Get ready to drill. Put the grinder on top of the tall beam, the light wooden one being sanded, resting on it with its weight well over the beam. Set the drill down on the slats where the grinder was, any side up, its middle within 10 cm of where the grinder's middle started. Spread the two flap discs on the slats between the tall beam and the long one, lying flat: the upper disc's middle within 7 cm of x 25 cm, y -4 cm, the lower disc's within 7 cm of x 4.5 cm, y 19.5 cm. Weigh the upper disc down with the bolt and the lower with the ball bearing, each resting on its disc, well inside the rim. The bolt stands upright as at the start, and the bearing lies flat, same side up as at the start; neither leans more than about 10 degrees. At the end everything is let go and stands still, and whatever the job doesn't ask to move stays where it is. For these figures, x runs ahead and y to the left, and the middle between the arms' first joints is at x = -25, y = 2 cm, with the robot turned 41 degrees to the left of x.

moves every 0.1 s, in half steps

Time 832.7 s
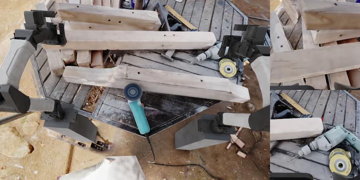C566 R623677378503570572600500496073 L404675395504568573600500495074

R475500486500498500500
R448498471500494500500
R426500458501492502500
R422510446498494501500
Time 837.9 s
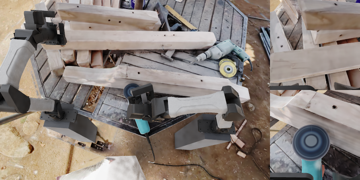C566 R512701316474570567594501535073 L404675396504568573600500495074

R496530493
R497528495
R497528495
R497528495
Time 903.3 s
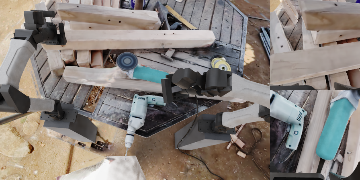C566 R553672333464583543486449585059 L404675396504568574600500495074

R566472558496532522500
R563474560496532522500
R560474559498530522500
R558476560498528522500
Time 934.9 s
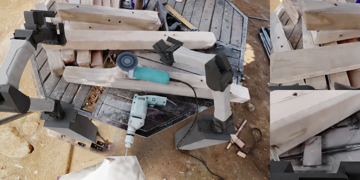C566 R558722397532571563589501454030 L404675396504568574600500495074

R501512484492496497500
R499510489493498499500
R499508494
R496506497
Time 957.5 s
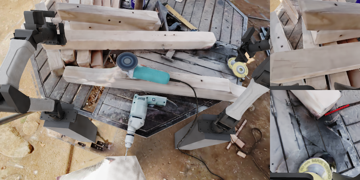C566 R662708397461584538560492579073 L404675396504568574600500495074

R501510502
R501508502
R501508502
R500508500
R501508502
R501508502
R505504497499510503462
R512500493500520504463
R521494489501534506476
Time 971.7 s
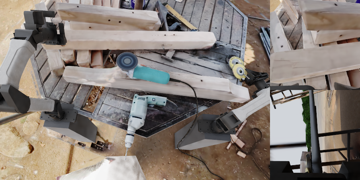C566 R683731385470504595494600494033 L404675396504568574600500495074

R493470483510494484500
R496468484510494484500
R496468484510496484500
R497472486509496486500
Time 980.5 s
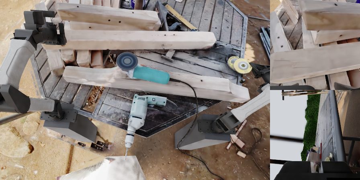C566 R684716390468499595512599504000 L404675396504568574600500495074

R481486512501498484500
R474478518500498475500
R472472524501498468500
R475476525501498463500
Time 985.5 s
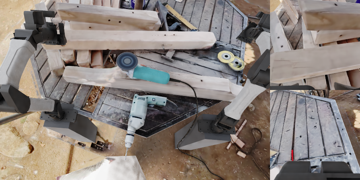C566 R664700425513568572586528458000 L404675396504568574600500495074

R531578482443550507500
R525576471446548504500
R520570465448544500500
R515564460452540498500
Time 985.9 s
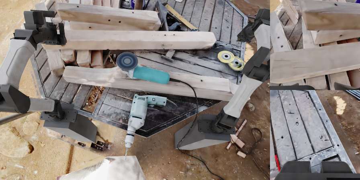C566 R668706424526582552575516436000 L404675396504568574600500495074

R512558462457534495500
R509554461461530495500
R507548467469524496500
R505542475476518497500
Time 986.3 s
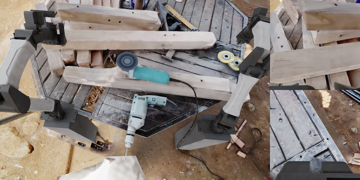C566 R670709421533587537567505426000 L404675396504568574600500495074

R505536484484512499500
R503532492488508499500
R502530499493504499500
R502530504496504500500
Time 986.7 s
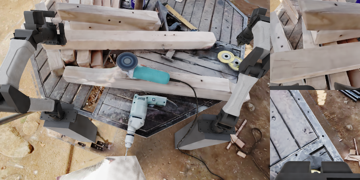C566 R670709418536588531565501424000 L404675396504568574600500495074

R501530506
R499528507
R499520507
R498504505
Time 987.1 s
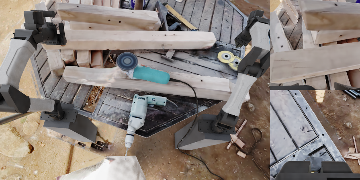C566 R670714418535589528564499423000 L404675396504568574600500495074

R501492506
R502488504
R503492501
R502496499
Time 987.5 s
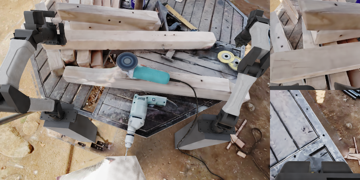C566 R670714419536589528564499423000 L404675396504568574600500495074

R500494500
R500496500
R502496499
R500496500
R500496500
R500496500
R502496499
R500496500
R501494502
R501492502
R502492504
R502510504502500499526
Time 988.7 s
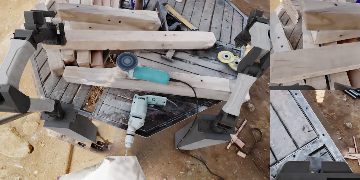C566 R670714418535589528564499423002 L404675396503568574600500495074

R500526504502500499526
R502526504502500499521
R504524507
R506516515508500498500
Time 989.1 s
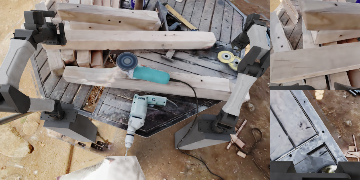C566 R669720417535590525564497423027 L404675396503568574600500495074

R507516517508500498500
R505512513506500499500
R503502514506500499500
R502506512506500499500
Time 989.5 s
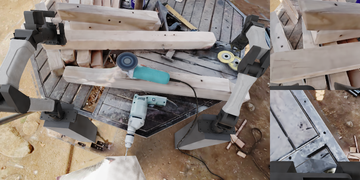C566 R670722418535590527564498423026 L404675396503568574600500495074

R500512509
R501518506
R502514508
R503508510
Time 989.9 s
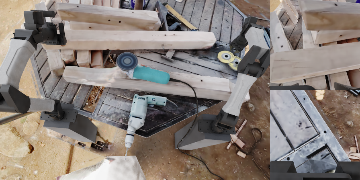C566 R670725418535590527564498423026 L404675396503568574600500495074

R501504511
R500502509
R499500507
R500502504
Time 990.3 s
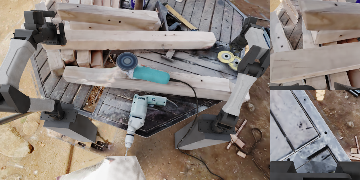C566 R670726418535589528564499423026 L404675396503568574600500495074

R500500504
hold
hold
R490498494
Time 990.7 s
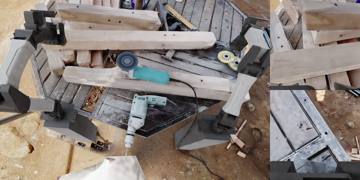C566 R670726419535589528563499423026 L404675396503568574600500495074

R480498483
R468496474
R462488475504498498500
R458488477
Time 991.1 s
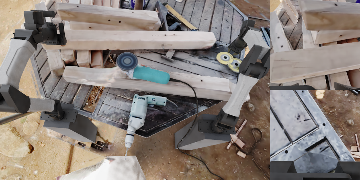C566 R666727414535590528564499423026 L404675396503568574600500495074

R459490478504498495500
R463490481504500495500
R466492479504502495500
R479492486
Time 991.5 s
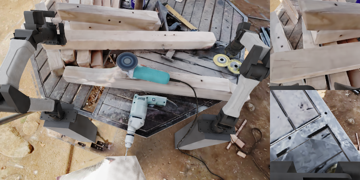C566 R659726410535589529564500423026 L404675396503568574600500495074

R480494488
R483494489
R481496485502502495500
R483494489
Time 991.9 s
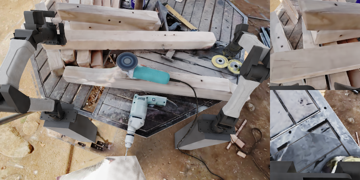C566 R657726408536588530564500423026 L404675396503568574600500495074

R486494491
R489494492
R489496488
R486494487
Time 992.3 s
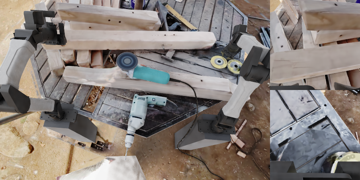C566 R654726406537588530564500423026 L404675396503568574600500495074

R484496486
R489494492
R494494497
R499494498
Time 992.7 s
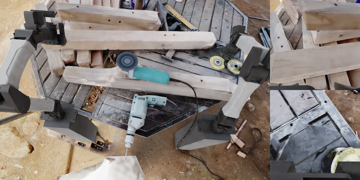C566 R653726405537588530564500423026 L404675396503568574600500495074

R499496498
R500494500
R500494500
R500494500
R500494500
hold
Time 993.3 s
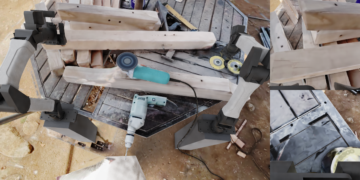C566 R652725405538587530563499423026 L404675396503568574600500495074

hold
hold
hold
R500502504500496500512
R501502511498492501512
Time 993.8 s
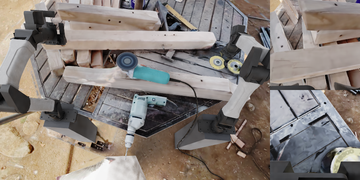C566 R653725405538587530563499423036 L404675396503568574600500495074

R501502515498488501507
R502502521499484503500
R502504526499482503500
R501510529497482504500
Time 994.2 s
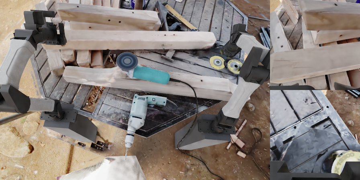C566 R653723407538586533566499425039 L404675396503568574600500495074

R499524523496484505500
R498538517494486505500
R497554508492488506500
R497554506492490506500
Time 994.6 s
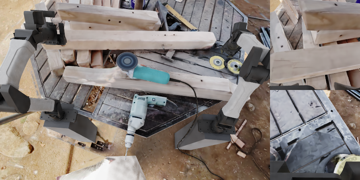C566 R653722409537586535569500428039 L404675396503568574600500495074

R497548508492492506500
R498544505494492505500
R498544505494494505500
R498542505494494505500
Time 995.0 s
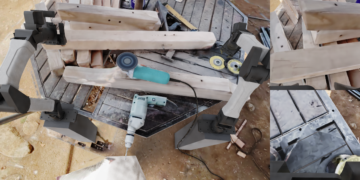C566 R653723409536586535570500428039 L404675396503568574600500495074

R497542504494494505500
R499536503493494504500
R502520504496496502500
R504508503
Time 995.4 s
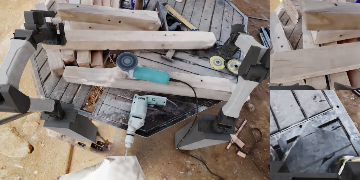C566 R652727409534588534572499431038 L404675396503568574600500495074

R504508503
R504508503
R503508501
R503508501
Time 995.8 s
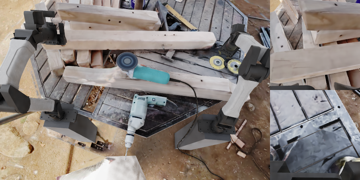C566 R652727409533588534573499431038 L404675396503568574600500495074

R502508499
R502508499
R502508499
R502508499
R502508499
R493508490499504503500
R484508482497506504500
R470508468497506504500
R455508453496508505500
R443508439496506505500
R429508424491504505500
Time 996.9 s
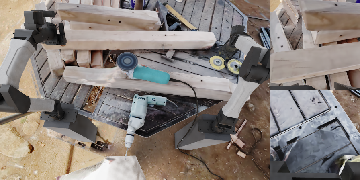C566 R652727409536585538570502428038 L404675396503568574600500495074

R414508410486502507500
R407510400480502508500
R409510396478502509500
R414510392479502511500
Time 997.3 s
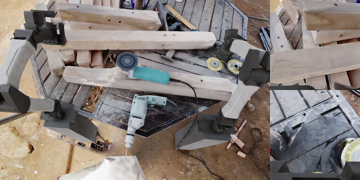C566 R644727404537584539569503428038 L404675396503568574600500495074

R417512390479502511500
R422512390478504509500
R423514391480504508500
R422514390480504508500
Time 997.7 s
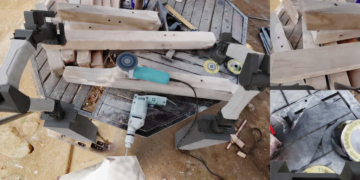C566 R633726396536585539569504427038 L404675396503568574600500495074

R425514388477502508500
R428514389477504508500
R446516402477504508500
R463516411477502508500
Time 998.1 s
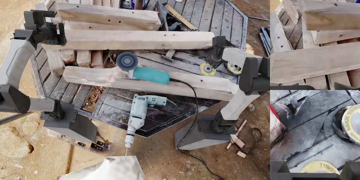C566 R626726391535585539568505427038 L404675396503568574600500495074

R480498427481502508500
R485482438488500507500
R489458445492500506500
R496434457496500505500
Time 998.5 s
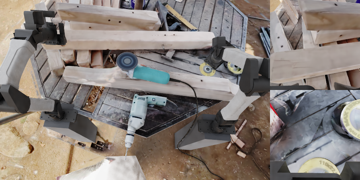C566 R625725388533587537568505427038 L404675396503568574600500495074

R499418469
R506408481
R506420486
R506438481
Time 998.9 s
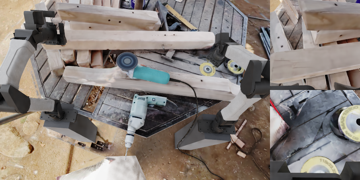C566 R625719389532587538568507427038 L404675396503568574600500495074

R501456472
R500462470
R500460475
R500460478
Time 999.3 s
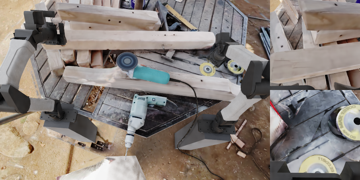C566 R625718387532587536568506427038 L404675396503568574600500495074

R500462482
R501472488
R501484493
R501496497
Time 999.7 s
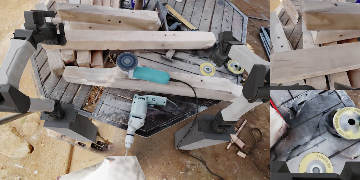C566 R625713386532587538568507427038 L404675396503568574600500495074

hold
hold
hold
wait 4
R514514513496502502505
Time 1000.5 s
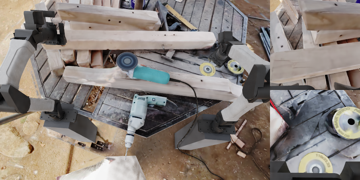C566 R625713385532587537568506427039 L404675396503568574600500495074

R527526526491504505506
R542540537483508507500
R544558531476508510500
R532560513473504509500
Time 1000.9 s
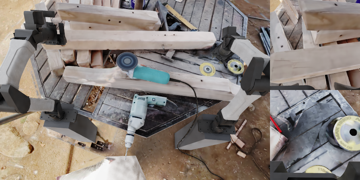C566 R632715393533588533563505423043 L404675396503568574600500495074

R518560500476500510500
R509554495480500508500
R505552497482500509500
R504550495483500507500
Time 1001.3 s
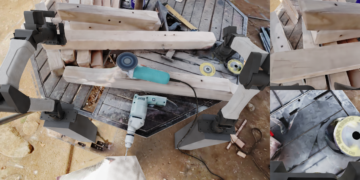C566 R635720395531591528562502422043 L404675396503568574600500495074

R503548492488500507500
R501546488489498506500
R499546489489498506500
R499550489491498505500
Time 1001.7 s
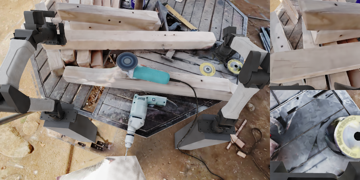C566 R635722395530592526563501422043 L404675396503568574600500495074

R499556489490500503500
R498550492493500504500
R498546492493500504500
R498544492495500503500
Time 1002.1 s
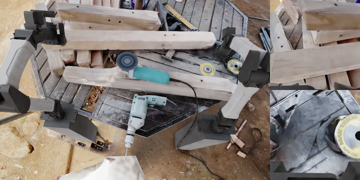C566 R635723395530592525563500422043 L404675396503568574600500495074

R498542492495500503500
R498542492495500503500
R498542492493500504500
R498538492493500504500
R499524494
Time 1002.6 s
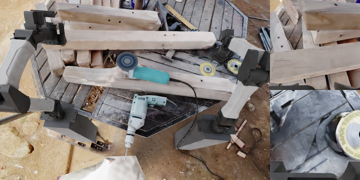C566 R635727394529593523563499422043 L404675396503568574600500495074

R501512497
R501512497
R501512497
R501512497
R501512497
R501512497
R501512497
R501510497
R501512497
R501512497
R489512488
R478512480
R467512472
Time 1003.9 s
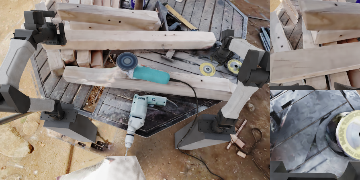C566 R635727394529592525563501422043 L404675396503568574600500495074

R461512464
R461510464494500501500
R455512458491500505500
R448512453488498507500
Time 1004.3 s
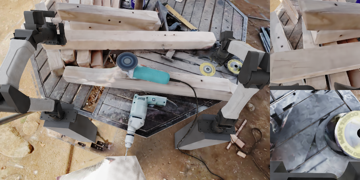C566 R635727394534590528562502421043 L404675396503568574600500495074

R444512448485498510500
R444512448483498511500
R443512444482498514500
R441512443482496514500
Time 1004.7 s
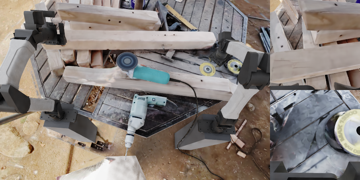C566 R633727394536589529561502421043 L404675396503568574600500495074

R439512439482496514500
R438512438481496515500
R441512439481496515500
R447512442481496515500
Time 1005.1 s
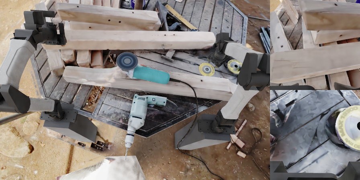C566 R631727393536588530561502421043 L404675396503568574600500495074

R450512443481496515500
R453514445479496516500
R455514445479496516500
R455514445479496516500
R455514445479496516500
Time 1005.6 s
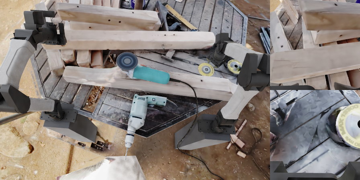C566 R630727392535589530561503421043 L404675396503568574600500495074

R459512447480496513500
R462514450480498513500
R468512451481498510500
R477512456482498509500
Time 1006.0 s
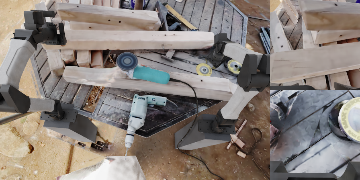C566 R626727391532590530562504422043 L404675396503568574600500495074

R486512460483498507500
R492512463484498504500
R496512466483500502500
R500512470485500501500
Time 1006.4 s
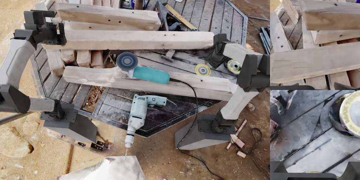C566 R624727389529591529562505422043 L404675396503568574600500495074

R505512475487500498500
R510512481489500497500
R514512484491502496500
R515512485493500495500
R515512485493500495500
R515512485493500495500
R516512487493500495500
R516512487493500495500
R516512487493500495500
R516512487493500495500
R516512487493500495500
R516512487492500493500
R520492494499500494500
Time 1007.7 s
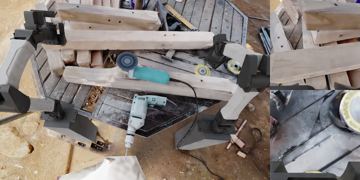C566 R623727388527593527563504422043 L404675396503568574600500495074

R524472503503500494500
R545458499507502492500
R571444501512504489500
R601438499514506484500
